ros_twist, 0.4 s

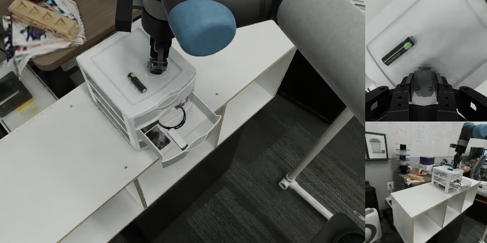R 672 -105 204, 9 11 -99, 76 -65 0, 26. Camera 316 141 785, 34 -30 -89, -65 -76 1

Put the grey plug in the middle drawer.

twist: {linear: {x: 0.001, y: 0.001, z: 0.034}, angular: {x: 0.00, y: 0.00, z: 0.00}}
gripper: {position: 0.000}
